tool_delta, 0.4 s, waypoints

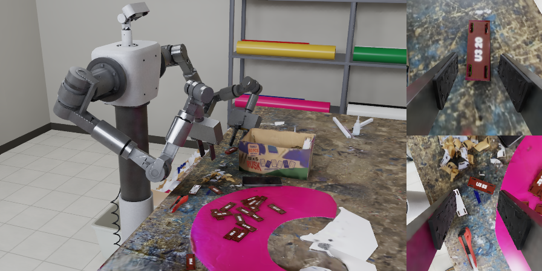R 18 697 1685, 19 94 27, 78 2 -62, 44. L 162 836 2155, -37 81 -45, -76 1 65, 43. Camera 868, 0 34 94, 100 0 0

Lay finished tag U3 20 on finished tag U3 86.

R500500500500500500499 L524502444500500500501
